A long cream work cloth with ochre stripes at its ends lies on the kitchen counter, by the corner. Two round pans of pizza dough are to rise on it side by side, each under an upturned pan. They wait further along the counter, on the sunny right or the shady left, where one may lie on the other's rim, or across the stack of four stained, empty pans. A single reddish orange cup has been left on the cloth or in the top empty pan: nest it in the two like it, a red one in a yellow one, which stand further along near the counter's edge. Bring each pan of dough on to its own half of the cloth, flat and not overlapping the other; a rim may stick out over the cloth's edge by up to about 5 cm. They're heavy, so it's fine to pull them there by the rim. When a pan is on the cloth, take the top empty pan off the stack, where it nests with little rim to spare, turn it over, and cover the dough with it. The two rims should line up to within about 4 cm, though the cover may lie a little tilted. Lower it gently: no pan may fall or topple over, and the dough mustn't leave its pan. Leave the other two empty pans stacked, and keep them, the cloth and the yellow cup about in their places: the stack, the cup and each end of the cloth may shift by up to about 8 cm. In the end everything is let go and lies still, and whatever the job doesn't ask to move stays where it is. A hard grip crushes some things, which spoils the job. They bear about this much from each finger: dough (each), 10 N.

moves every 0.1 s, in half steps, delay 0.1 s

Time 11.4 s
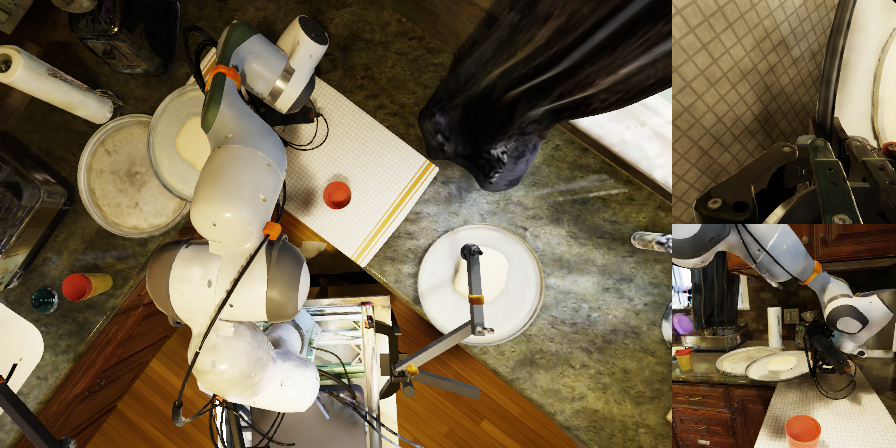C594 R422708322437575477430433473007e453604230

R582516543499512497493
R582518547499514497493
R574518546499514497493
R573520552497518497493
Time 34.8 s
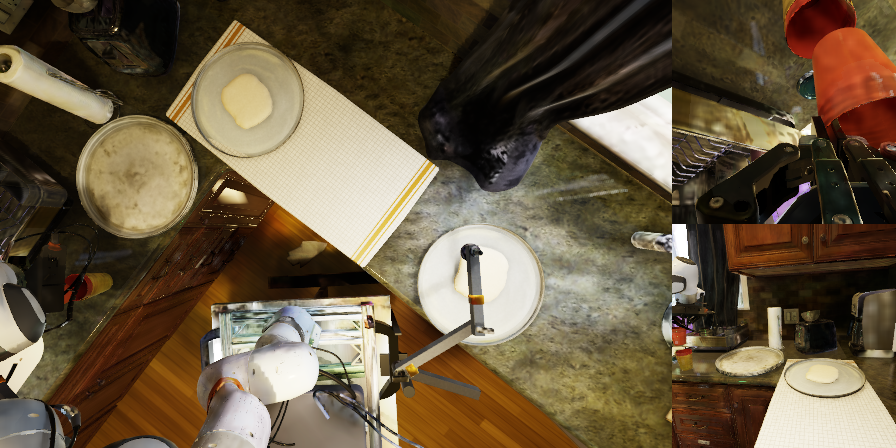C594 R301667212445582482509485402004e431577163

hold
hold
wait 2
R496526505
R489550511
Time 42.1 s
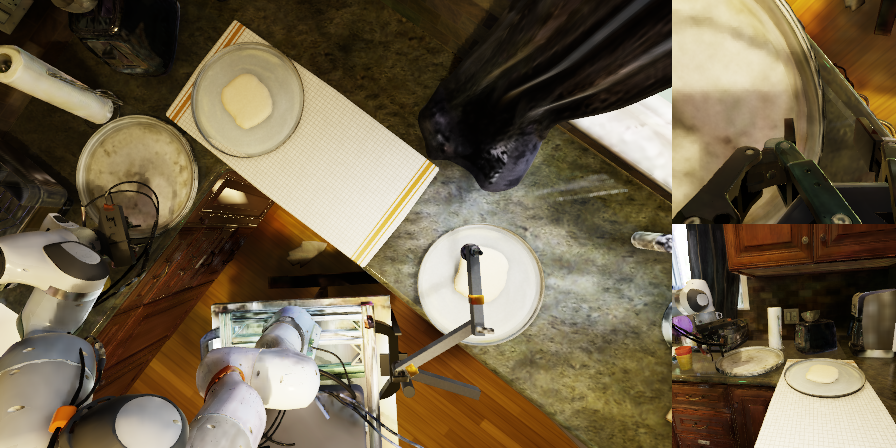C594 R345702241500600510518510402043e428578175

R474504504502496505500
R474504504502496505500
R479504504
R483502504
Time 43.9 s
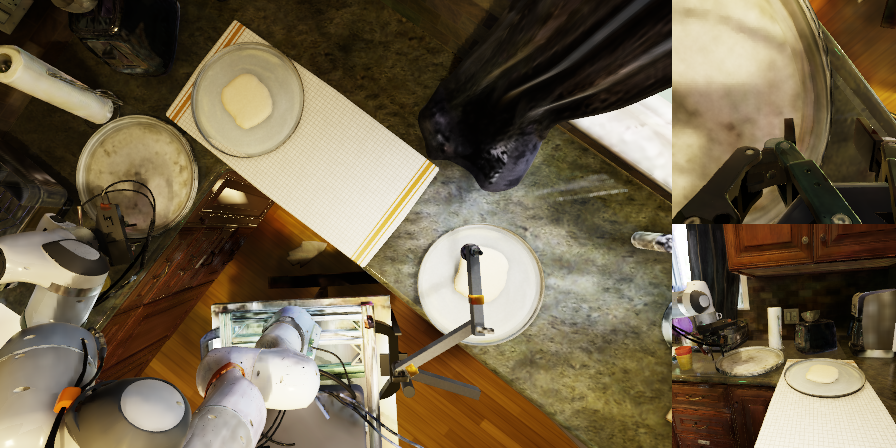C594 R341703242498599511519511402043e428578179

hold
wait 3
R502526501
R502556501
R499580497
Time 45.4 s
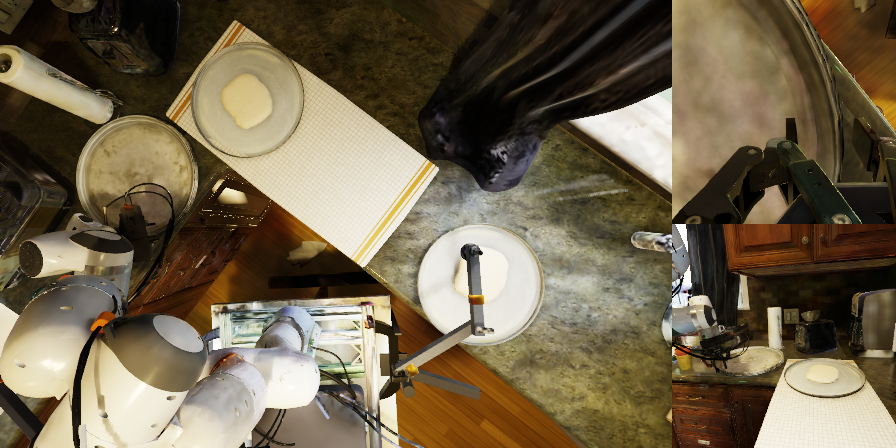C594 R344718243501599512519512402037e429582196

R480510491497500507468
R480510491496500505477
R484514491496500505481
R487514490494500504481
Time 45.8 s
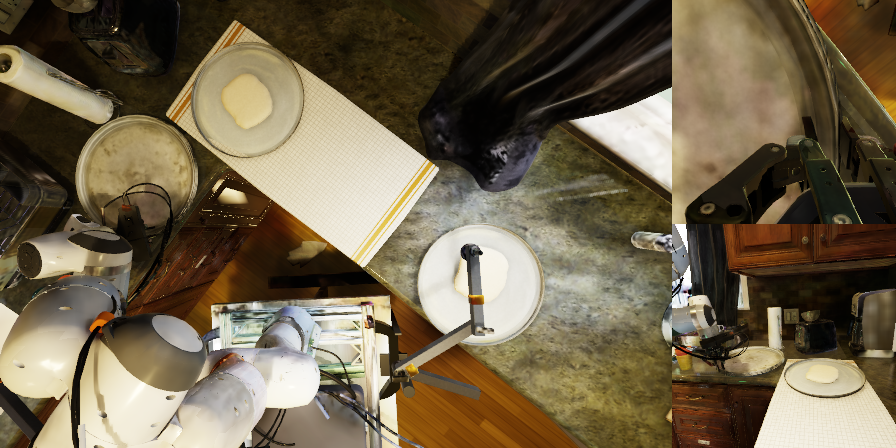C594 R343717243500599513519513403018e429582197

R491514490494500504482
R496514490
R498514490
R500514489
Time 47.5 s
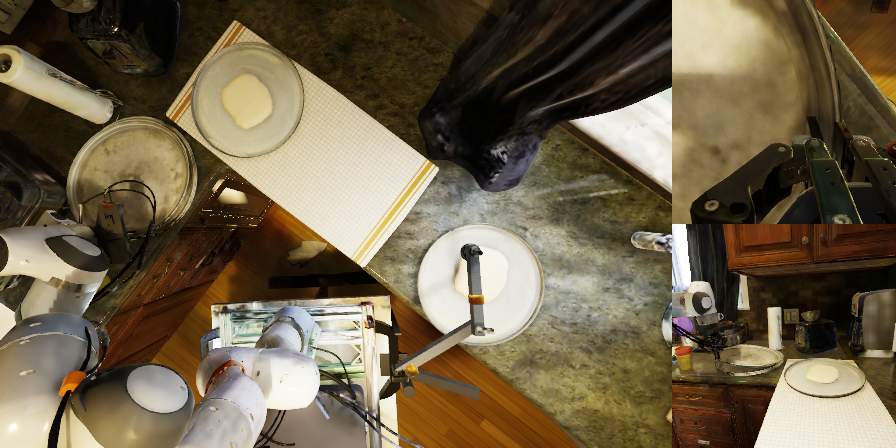C594 R339701241495600505517506402011e429579180

R531330463502496490489
R527330457499496493491
R526332454497494497492
R522336453494494498493
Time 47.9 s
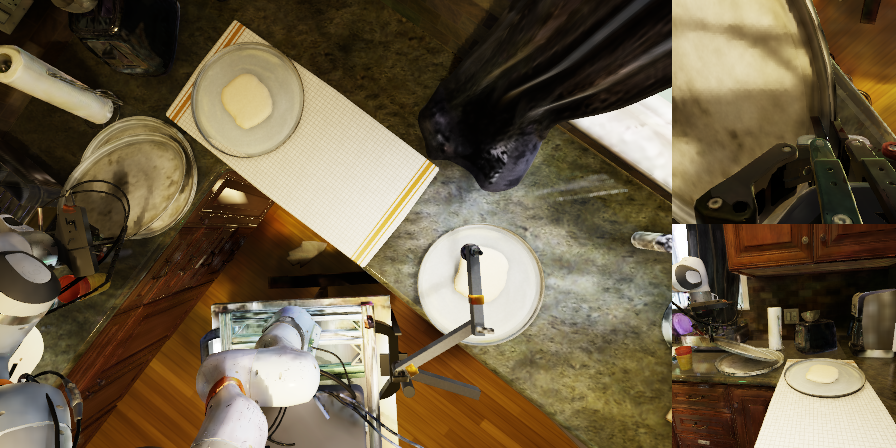C594 R341678238498600506516506402006e430578160

R521338450493494497494
R517340449492494499495
R513338449492494499495
R510338450491494501495
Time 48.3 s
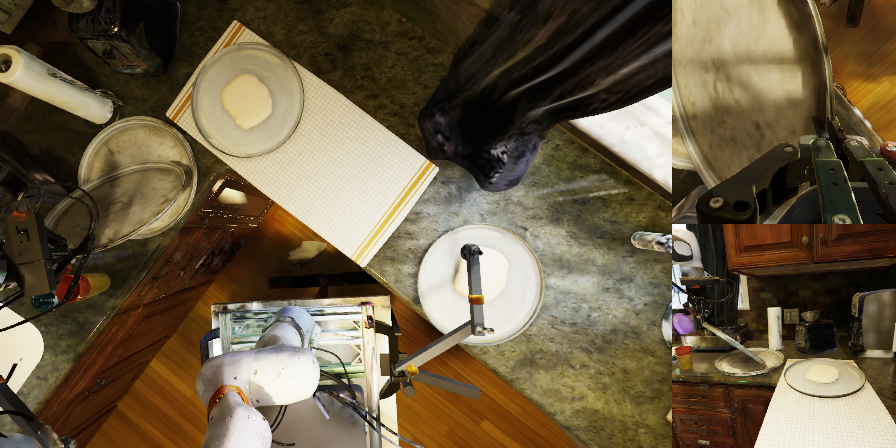C594 R343655233500600503516503401004e433579151

R505382461494492500495
R502426470496492500495
R500464478496494500495
R501484481496494500495
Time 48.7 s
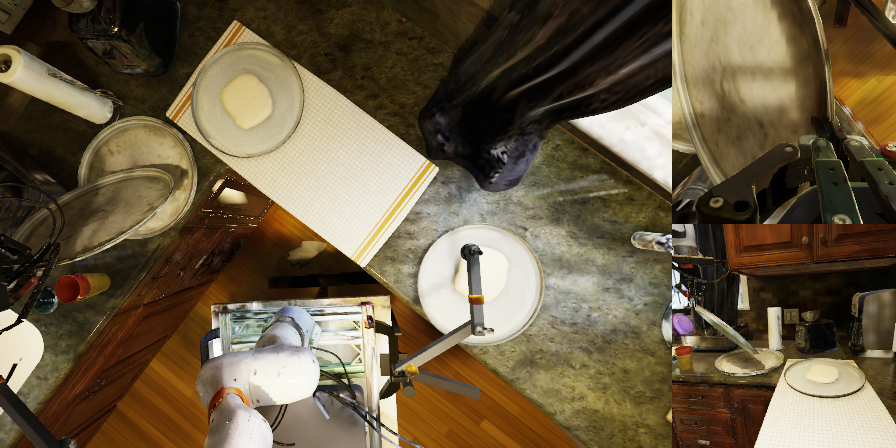C594 R344640229500600501516501401004e434579150

R501488483497494501495
R499486487497494501495
R501488492
R502492496
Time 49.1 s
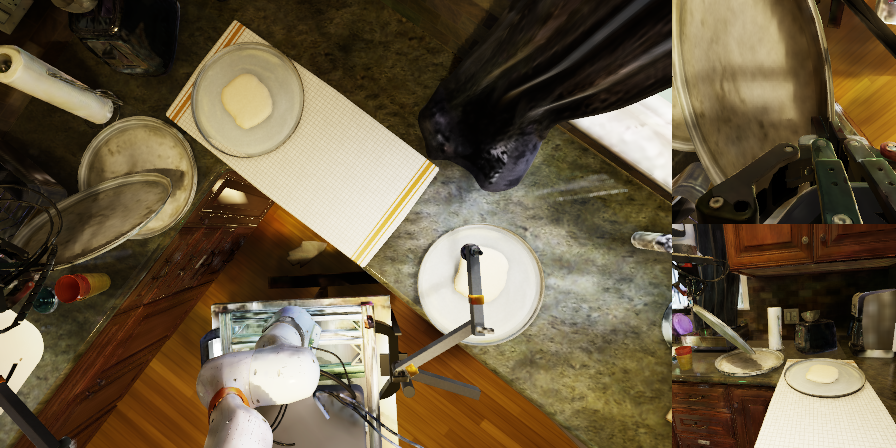C594 R344639227500600499518499402004e434579149

R504496500
R504498502
R503502503
R501504503
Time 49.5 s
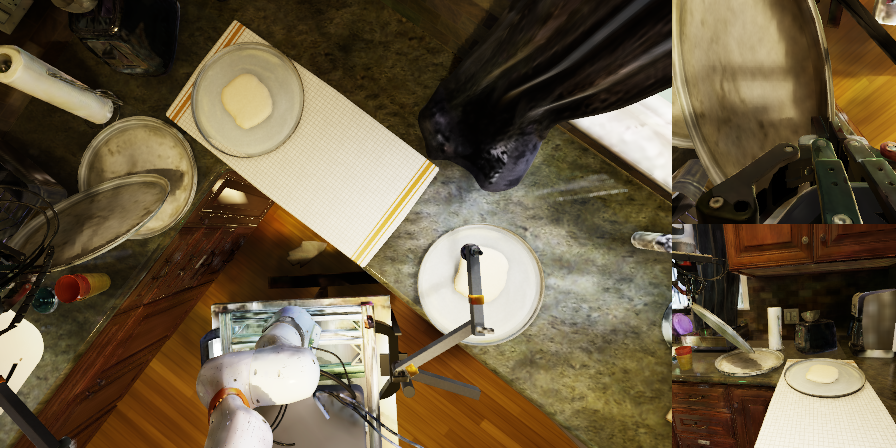C594 R344637227500600499519499402004e434579149

R499504502
hold
hold
hold
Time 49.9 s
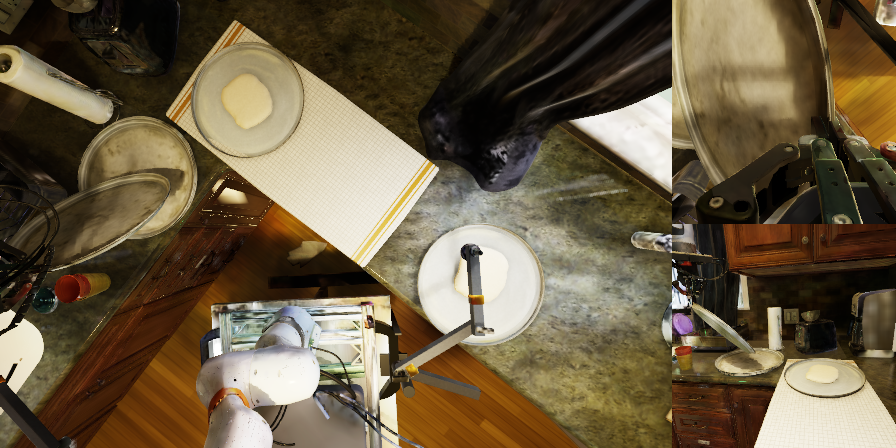C594 R344638227500600499519499402004e434579148

hold
R506492518494514500495
R509484536486528498495
R511474550477542499495
R508468560472548499495
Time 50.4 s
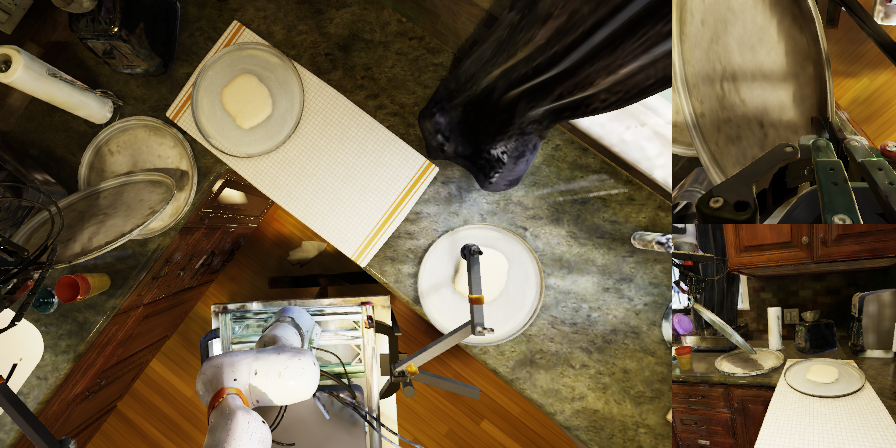C594 R347637229501600498512497401004e433579150

R500466563467550501495
R497466564466550503495
R495466563465550505495
R496464561466550508495
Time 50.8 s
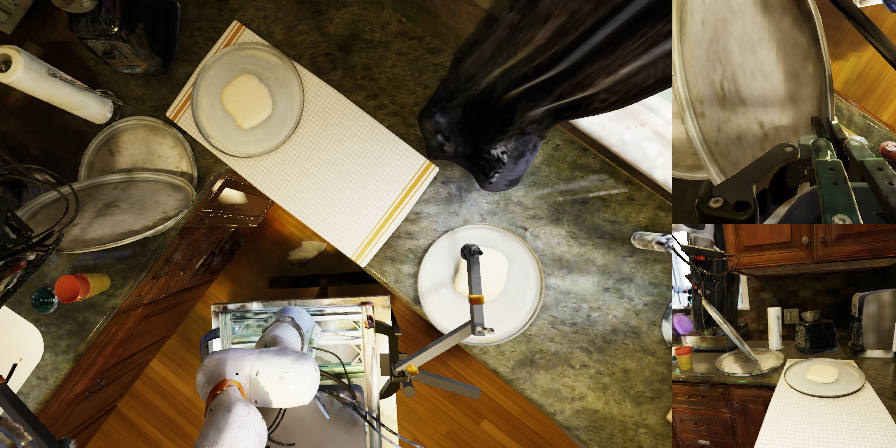C594 R350633238498599485488485402004e431577161

R498466562466550508495
R502466564468550510495
R504470567468550510495
R507472570469552511495
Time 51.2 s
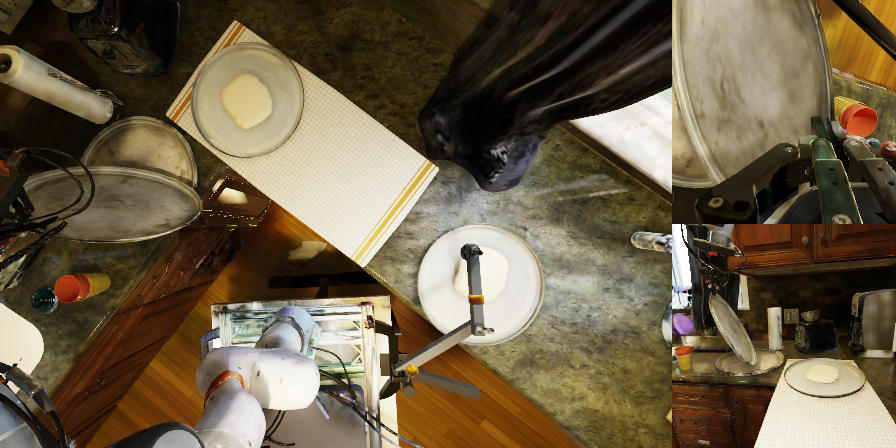C594 R351628248488596474467471410004e432577172

R510474574469552511495
R511478576471552512495
R514480580470550514495
R517484583472550514495
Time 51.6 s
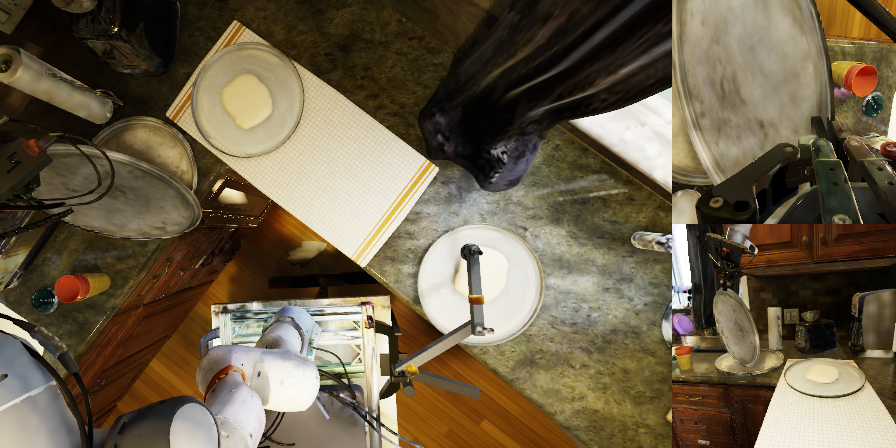C594 R355624259474591468448459425004e434577180

R517486588474550515495
R518490592476550516495
R508496568482538512495
R507500570482538512495
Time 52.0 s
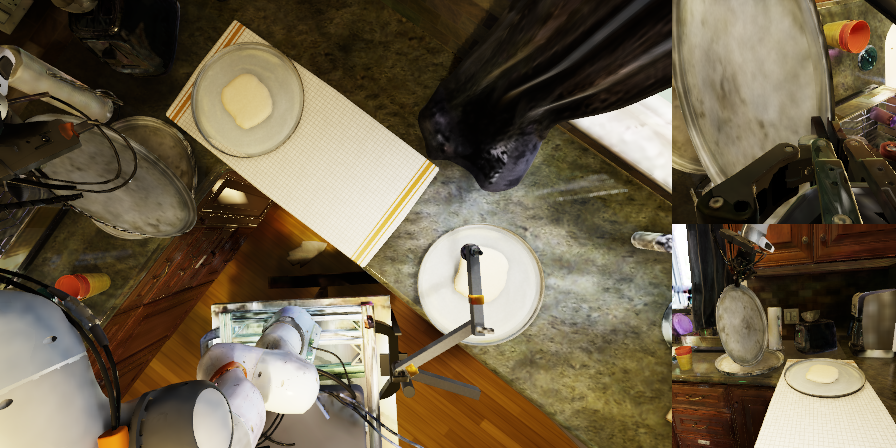C594 R360621271459585468437448443004e437578186

R508502575482540512495
R503502566485534509495
R510504576486536512495
R513504583486538514495
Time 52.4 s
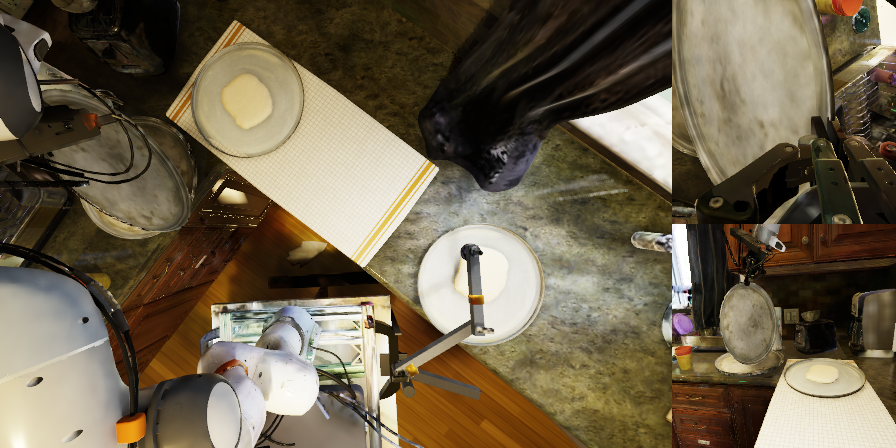C594 R363620281449581472431442456004e438579189

R510506574486536514495
R514510580486536514495
R516512585486538514495
R512512579486536512495
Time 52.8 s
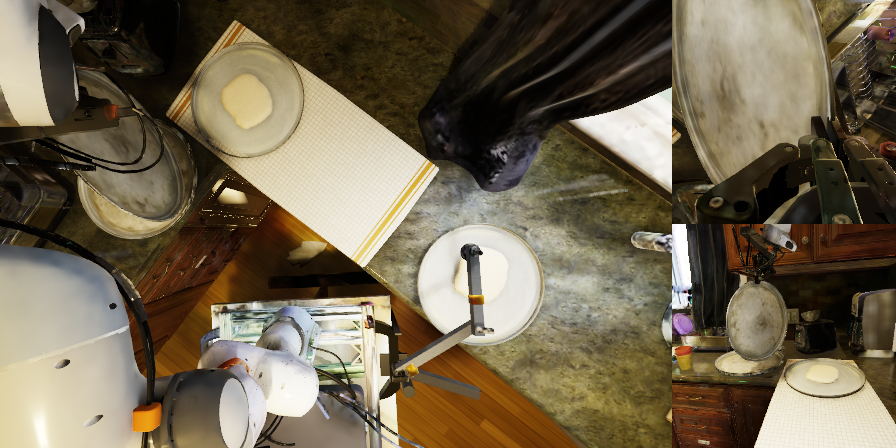C594 R368618292440577480429437469004e440579191

R515514584486536514495
R517516588486538514495
R516516587488536514495
R519518590488536514495
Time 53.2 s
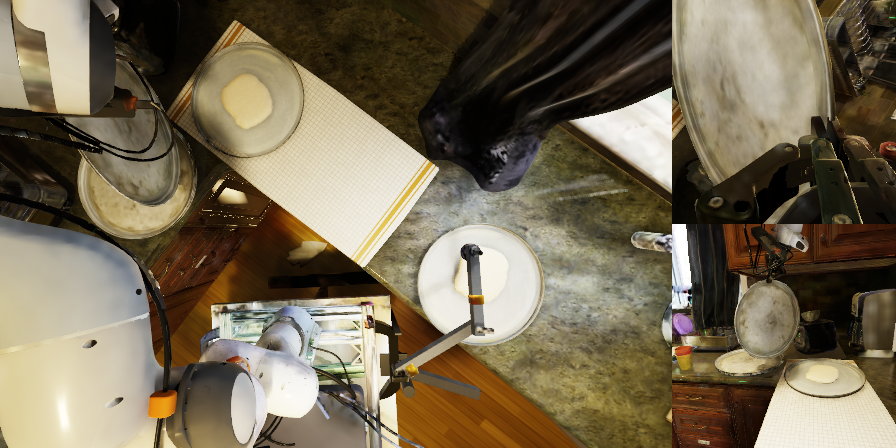C594 R373618303433573489429432482004e442580194

R520520593488536514495
R518520592488536514495
R521522595489536515495
R520522597489536515495
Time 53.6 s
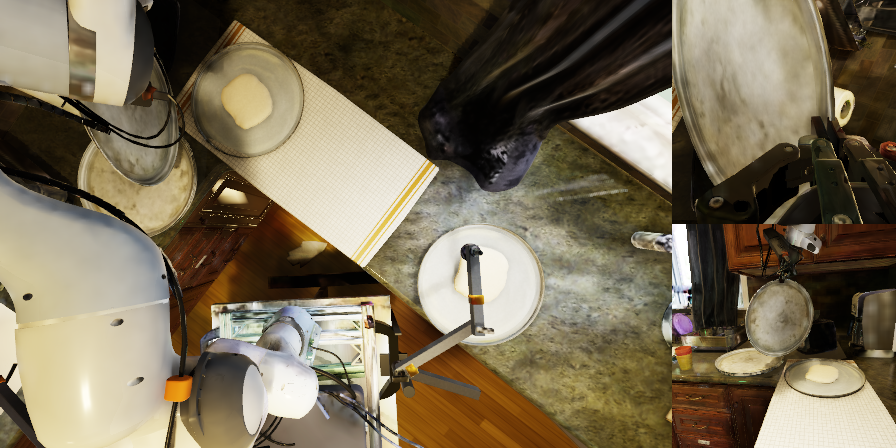C594 R378618316427569501431428495004e444581197

R521522600489536515495
R510522574489526511495
R510522574491526511495
R512524581490528513495
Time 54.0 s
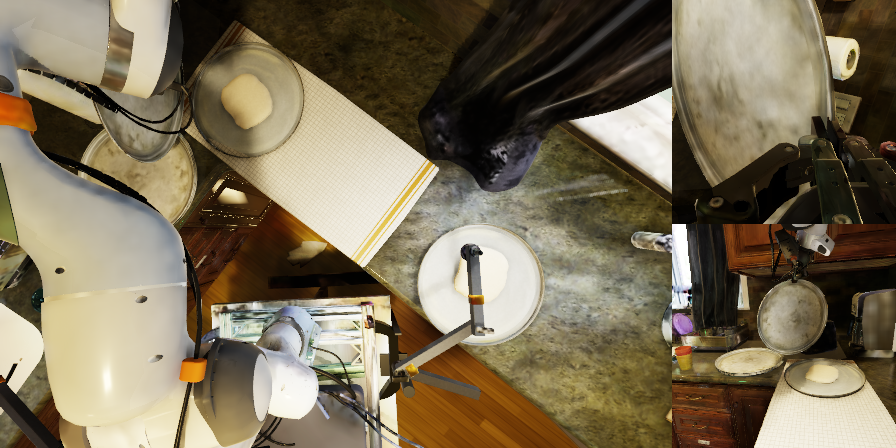C594 R384619328425565513435424505004e446582200

R515524589492530514495
R511526576491526511495
R507528570491522511495
R502526564491520511495
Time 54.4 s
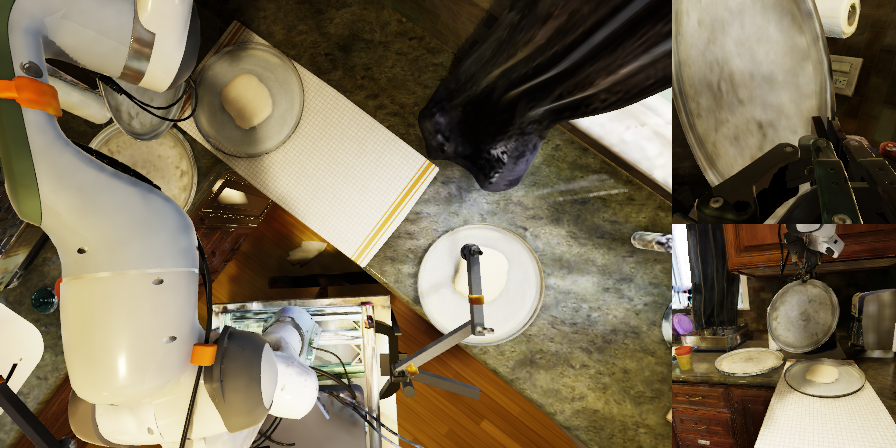C594 R389620338425562523439422512004e447583203

R499526560491518511495
R496526555492516510495
R493526547492514510495
R489526541490512509495
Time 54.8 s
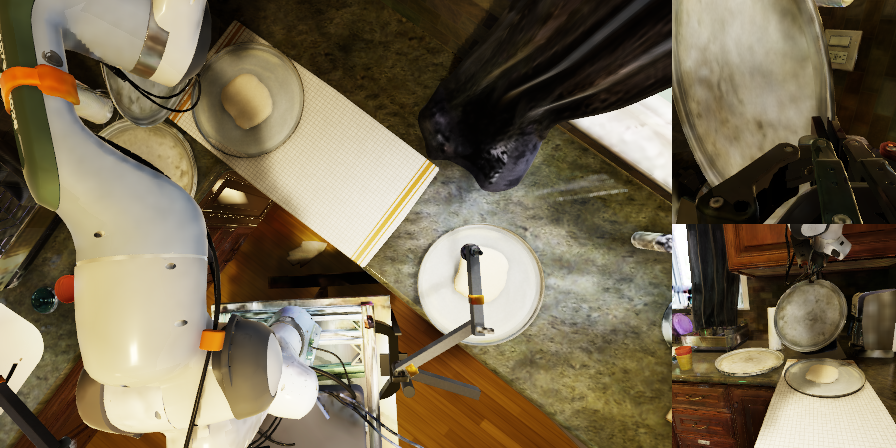C594 R392620345425560529442420516004e448585206

R487526536490512509495
R486526533491510507495
R486526533491510507495
R486526533491510507495
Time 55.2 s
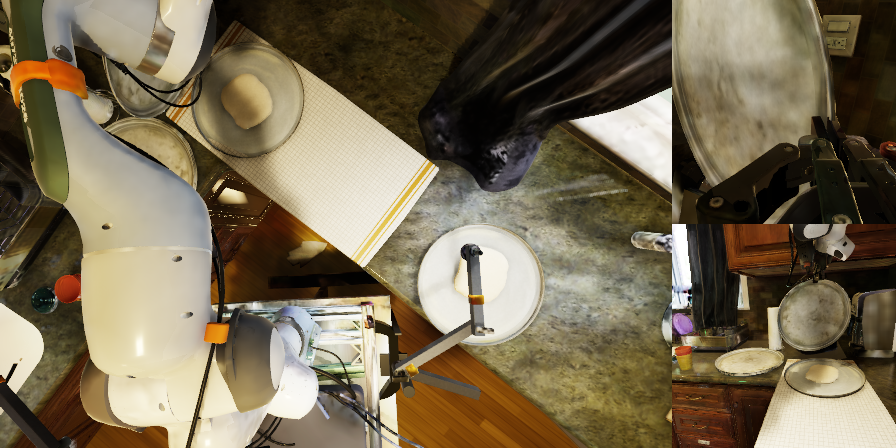C594 R394620348426558532444419518004e448585207

R483528530491508507495
R481528525491506507495
R479528519491504505495
R476528516491504505495
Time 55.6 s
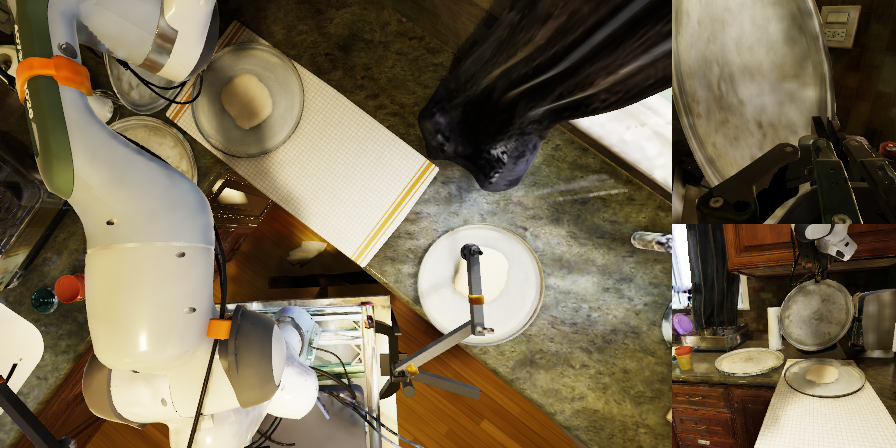C594 R395620350426558534445419519004e449586208

R476526516491504505495
R476526516491504505495
R477524514491502505495
R485518511495502502495
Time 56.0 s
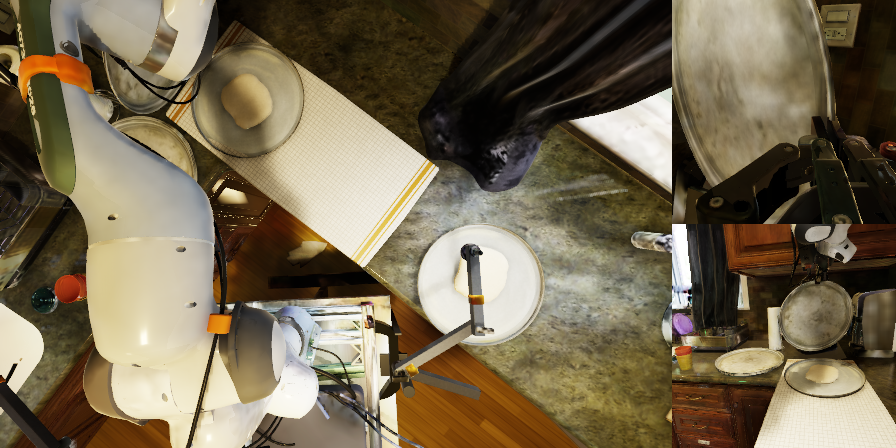C594 R393622351426558534447418522004e448586209

R492508508
hold
R503494499
R504494495
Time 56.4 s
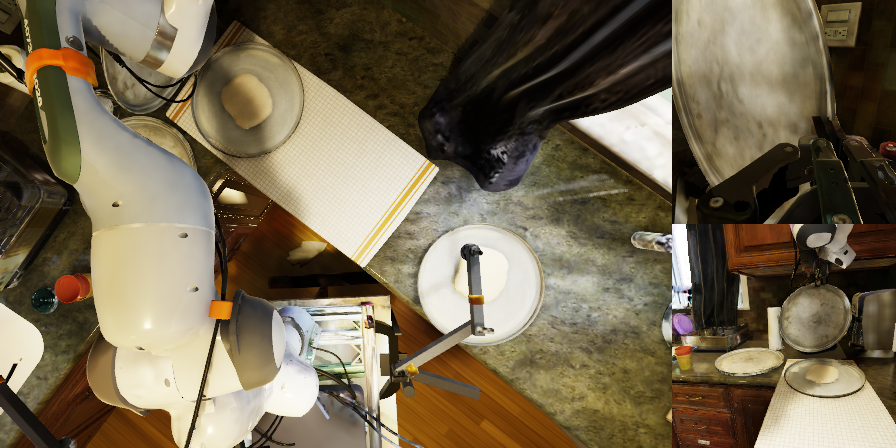C594 R391624353425557533448418524004e448588211

R502498494
R502502494
R501502492
R501502492
R499526493
R494548493
R492566492
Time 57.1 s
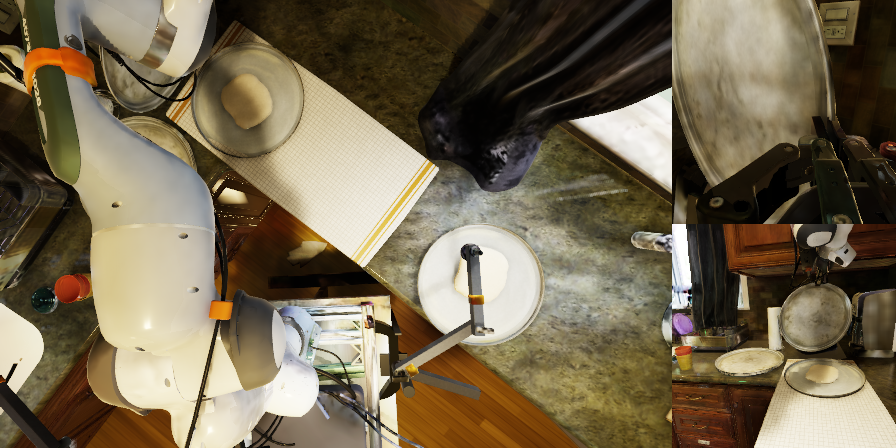C594 R392624353425557533448418524004e448588211

R491574496
R492566499
R494556500
R520544489506498502522
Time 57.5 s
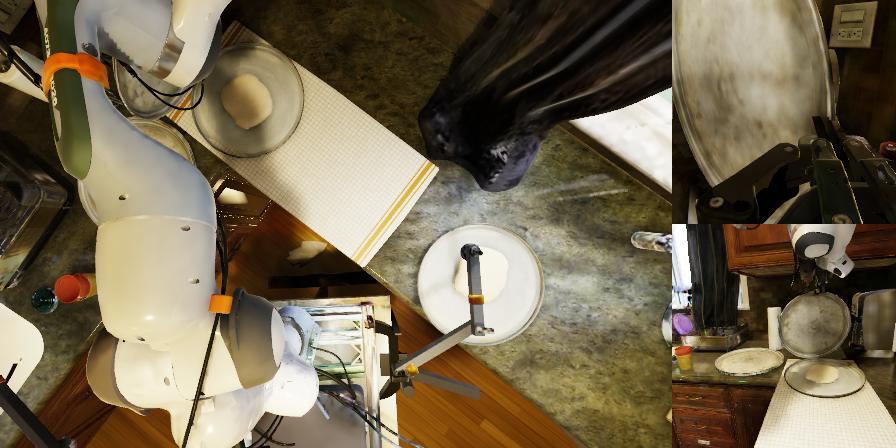C594 R391633352426559533447419526004e448588211

R546536478506498502522
R570536468504498502540
R588544455503498499532
R570540451501496498523
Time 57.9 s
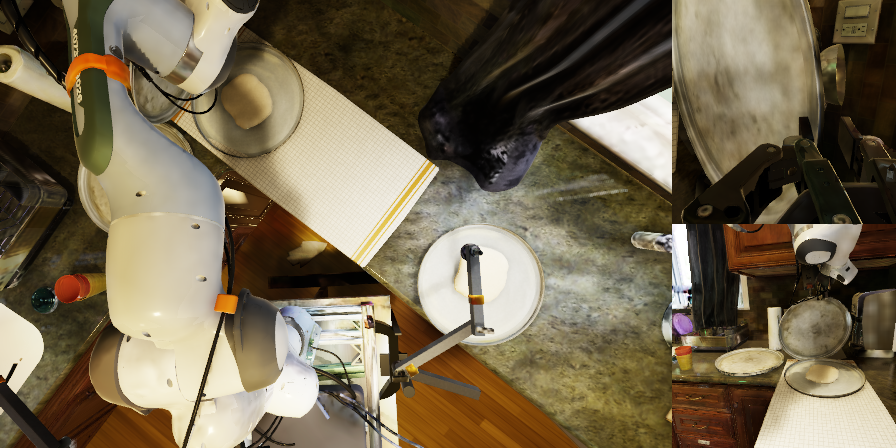C594 R397637352425557534449418525027e449587211

R566546445501496498515
R563552442501496498506
R562556441
R567562439
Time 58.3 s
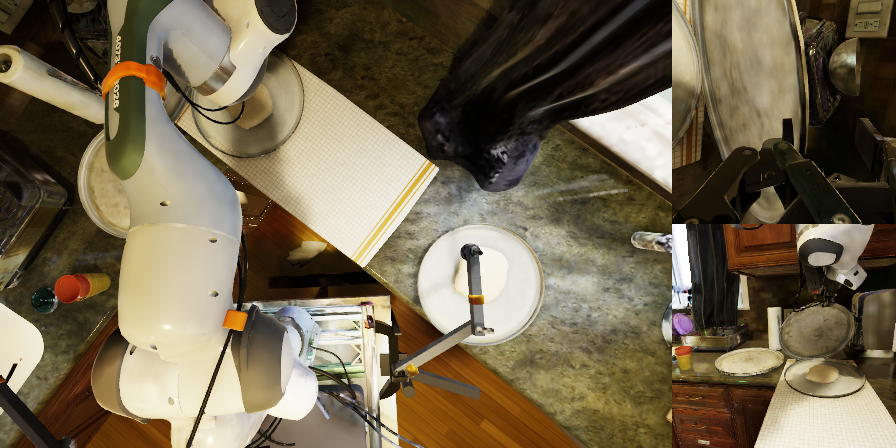C594 R407642348426557535449418525046e451586207

R569566440
R567568439
R563572442
R559576442
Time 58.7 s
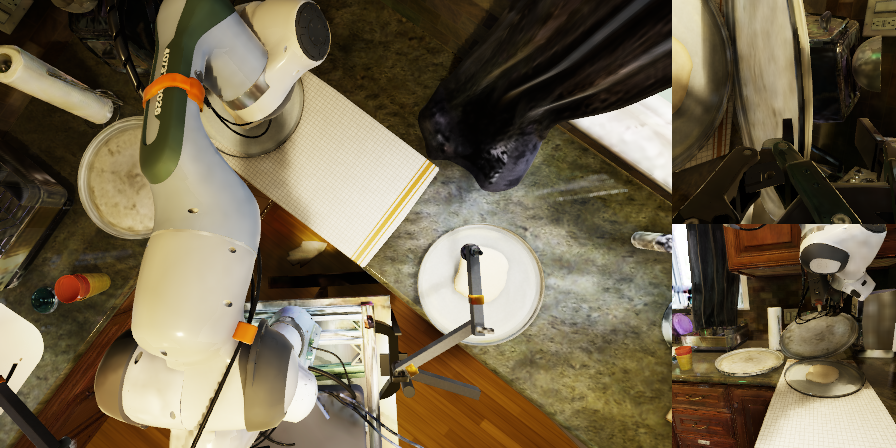C594 R419651343426557535448418525046e453585205

R554574444
R551578446
R548580447502494501500
R545580449502494501500
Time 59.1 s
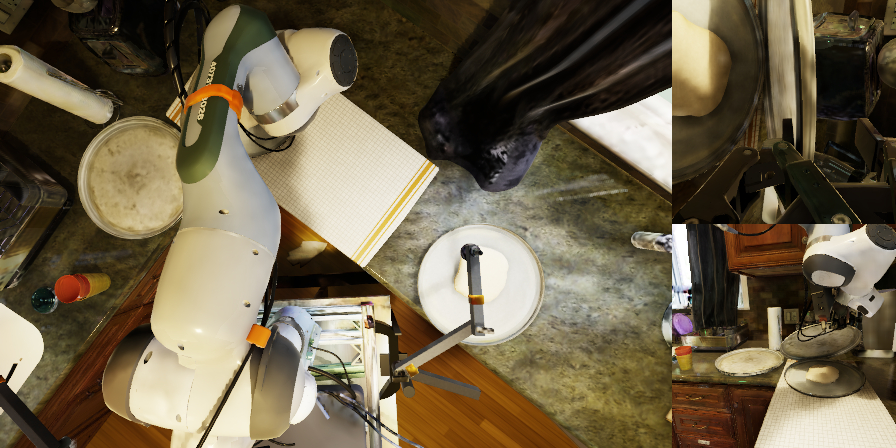C594 R428661338426558535448419525046e455585205

R543584455502494501500
R539588460501494503500
R536590465501494503500
R535594469501494503500
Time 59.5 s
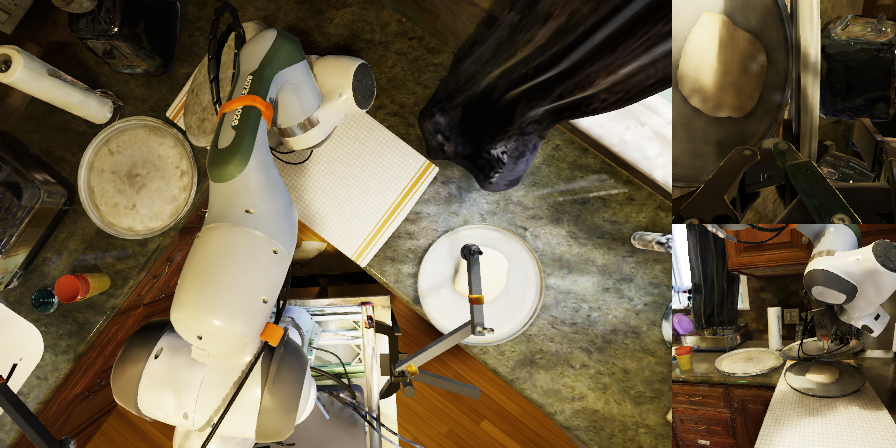C594 R436672333427559534447419525046e457585205

R531598472503496503500
R525586476
R522590479
R521594481
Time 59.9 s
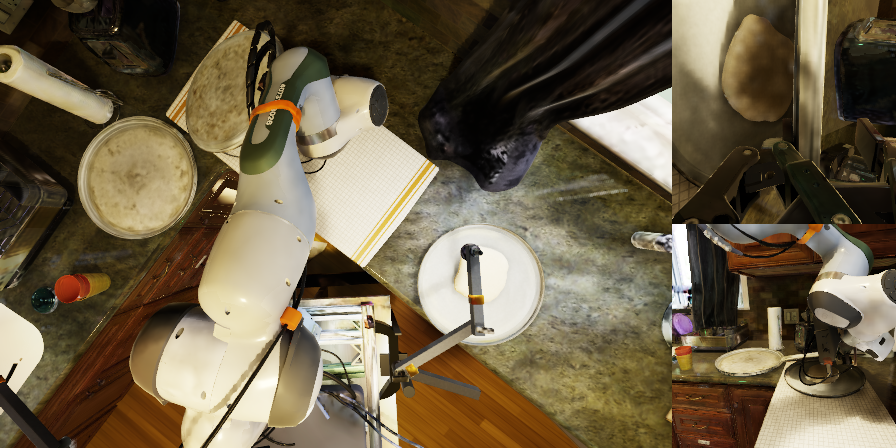C594 R441685330426558533448419525046e460588208

R512572486
R510576487
R510578487
R512586486
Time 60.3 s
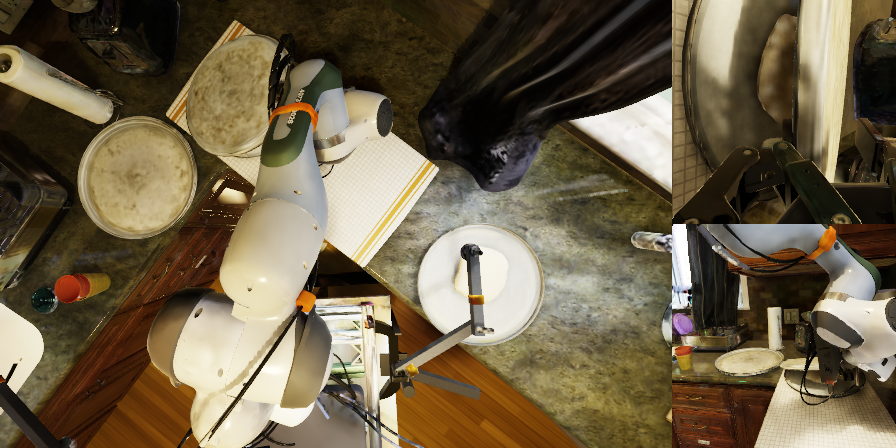C594 R444695329426558533448418525046e463591212

R512588486
R510576487
R517552485
R524528484
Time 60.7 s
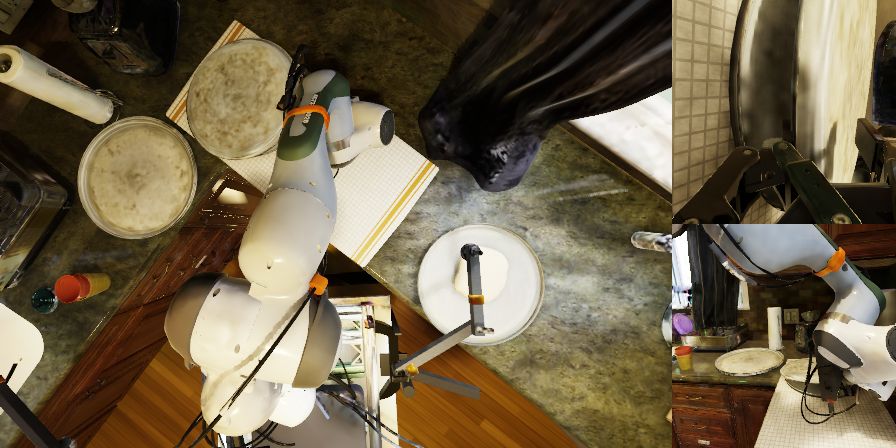C594 R447706327426558533448418526046e466594216

R528512484
R527504483
R520504483
R510502482504494502500
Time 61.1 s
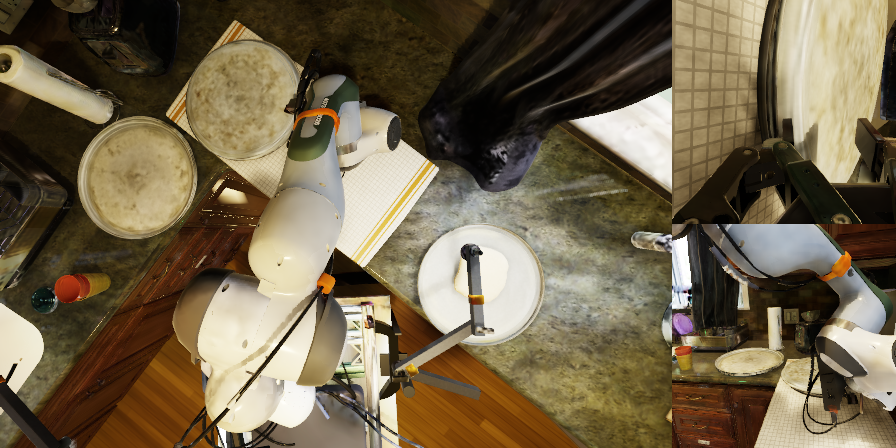C594 R451708326426558535448419526046e467595217

R508504482502494501500
R509504480502492501500
R512504477502492501500
R513504473502492501500
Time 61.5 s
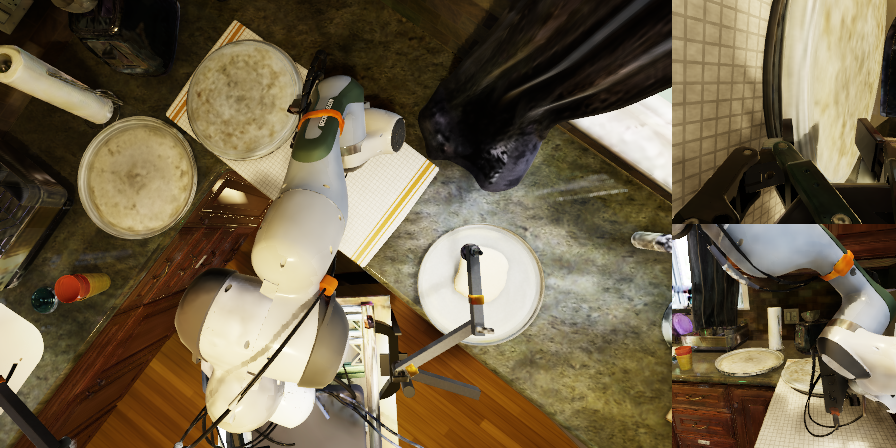C594 R453708326426558535448418526046e468595216

R511506474502492501500
R506506476502492501500
R499506478500492500500
R496508479500492500500
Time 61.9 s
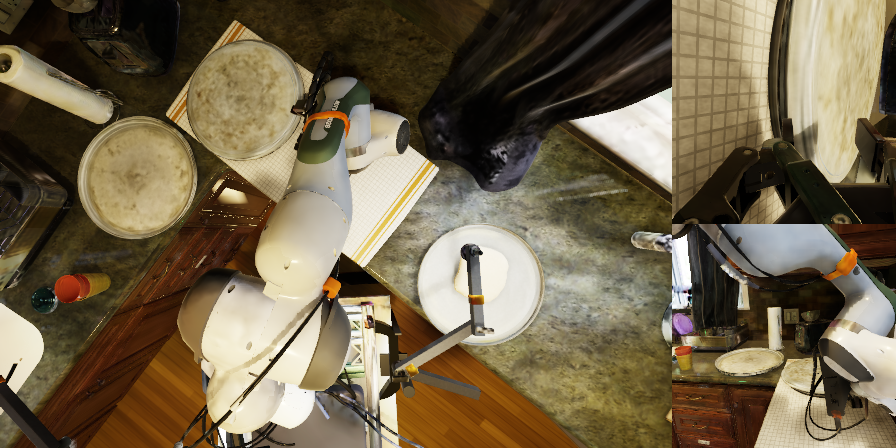C594 R455708326426557536449418526046e468595216

R496508479500492500500
R496508479500492500500
R497508481500494500500
R497506486
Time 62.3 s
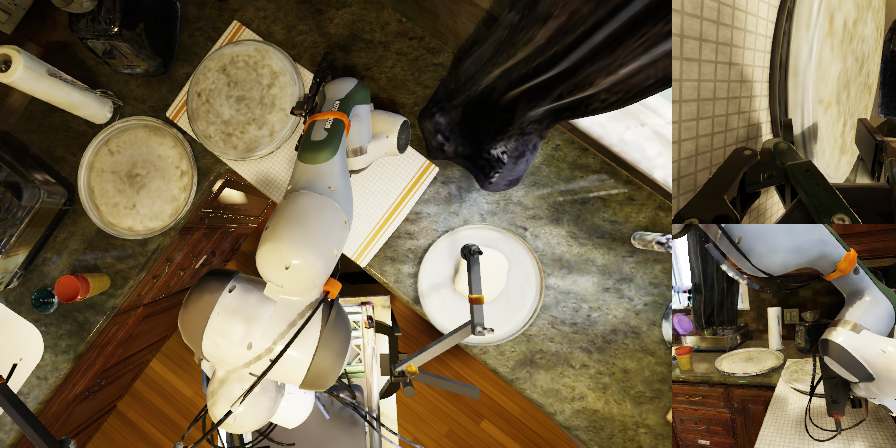C594 R455708325426557534448418524046e469595216

R498506490
R496504494
R496502498
hold
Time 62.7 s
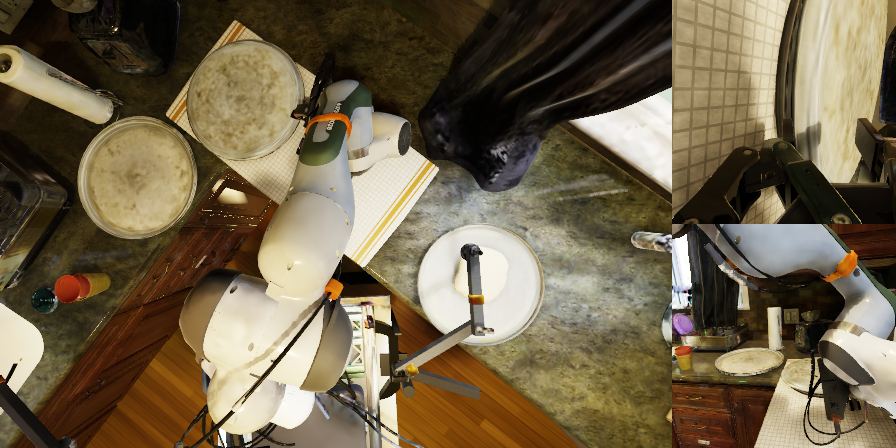C594 R455709323425557533448418524046e469595216

hold
hold
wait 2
R520460493500500496500
R539422484
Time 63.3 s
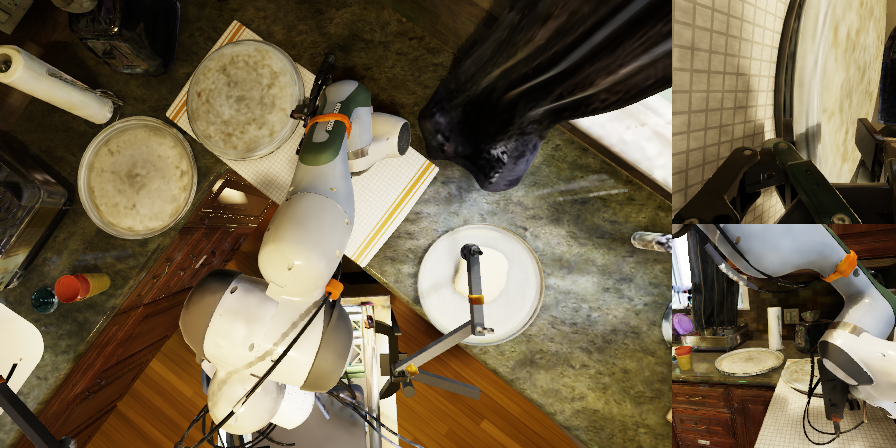C594 R455708323425557533448418524046e469595215

R561404474495502487500
R574398464489506480500
R579420455483508469500
R577444450479510463500
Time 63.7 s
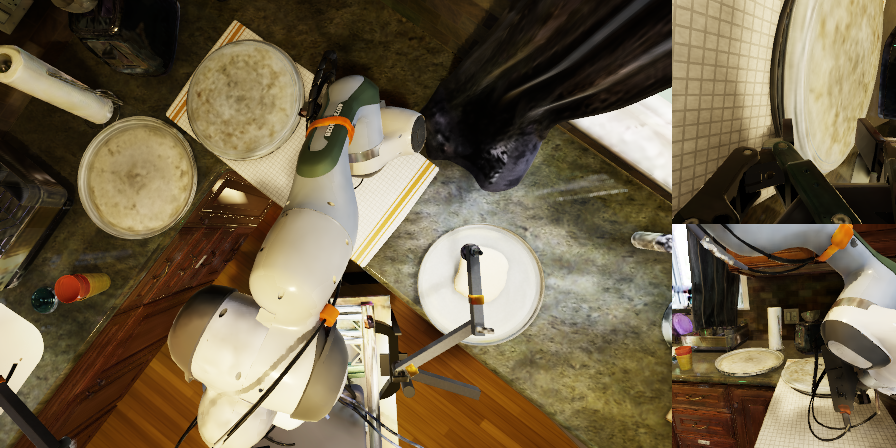C594 R464698320430563532442423525046e467590209

R552468459482508471500
R554480460481510468494
R562486461481512464494
R550490469485510470495
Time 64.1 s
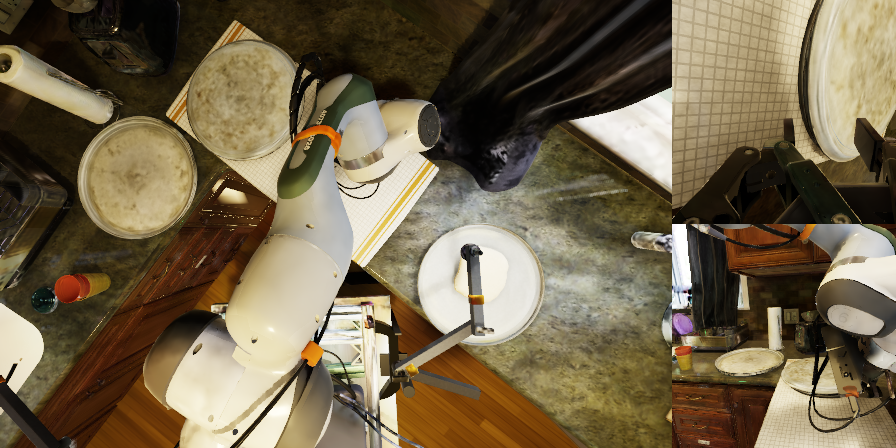C594 R475692314442577527430436532042e463585203

R554484469483512467500
R562482465481512462500
R551484472485510468500
R554480469483512467500
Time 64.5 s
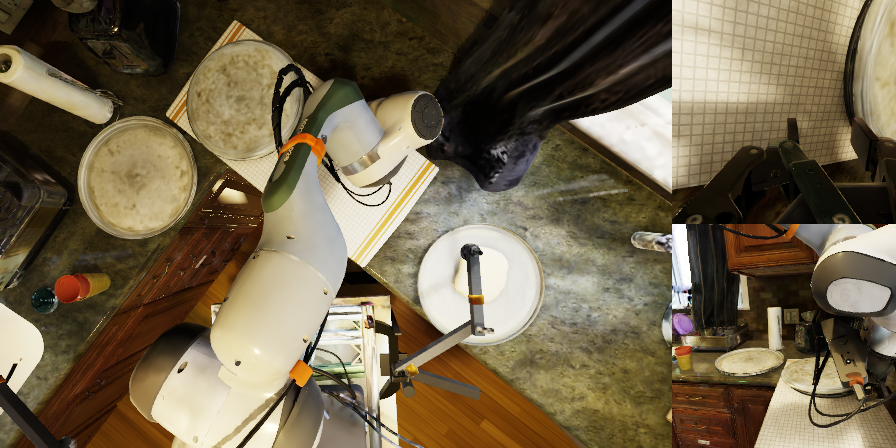C594 R485691308457588521421452539040e461583199

R561482463482512464500
R551486472486510470500
R553488466485512468494
R558490459484512465494
